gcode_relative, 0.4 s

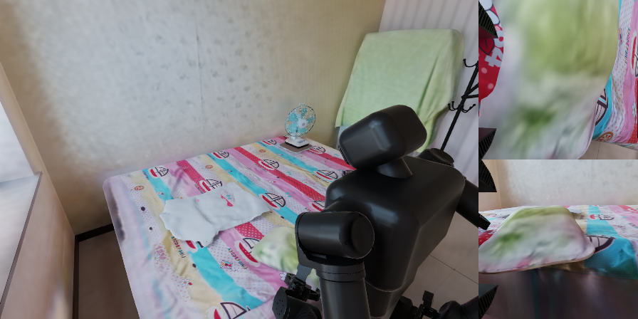R 8 -164 60, 96 7 -26, -26 -2 -97, 94. L 190 -15 18, 27 -74 -62, -95 -32 -2, 94. Camera -185 594 947, 74 -51 -45, -57 -82 0

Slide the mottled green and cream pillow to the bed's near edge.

T1 G91 G1 X15.4 Y0.3 Z-31.3 A0.8 B-10.6 C0.0 S94.4
T2 G91 G1 X-0.4 Y-28.4 Z0.6 A-2.4 B-0.8 C3.4 S94.4
